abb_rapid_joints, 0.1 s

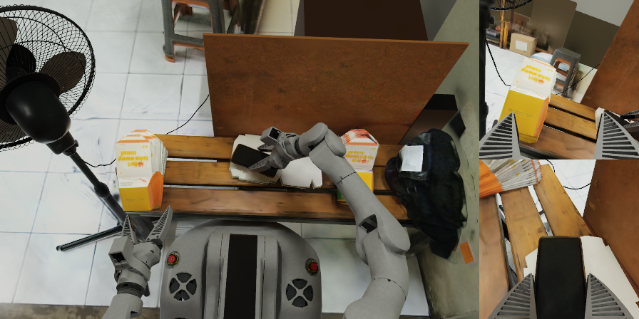R joints -21 -30 -53 -74 12 -42 54, 624 -34 65, 20 54 -82, 93 -36 -1, 77. L joints 141 -18 -10 -166 -18 31 -11, 352 269 227, 93 2 -38, 14 -94 31, 119. Camera -17 -9 1348, 44 2 -90, 5 -100 0
T_ROB_R: MoveAbsJ [-20.7,-30.3,-53.5,-74.1,12.1,-41.8,54.4], vmax, fine, tool0;
T_ROB_R: g_MoveTo 77.0;
T_ROB_L: MoveAbsJ [141.2,-18.2,-10.3,-166.4,-17.8,30.6,-10.6], vmax, fine, tool0;
T_ROB_L: g_MoveTo 118.9;

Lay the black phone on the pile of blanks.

T_ROB_R: MoveAbsJ [-15.7,-30.8,-55.8,-58.3,10.5,-25.9,63.1], vmax, fine, tool0;
T_ROB_R: g_MoveTo 66.3;
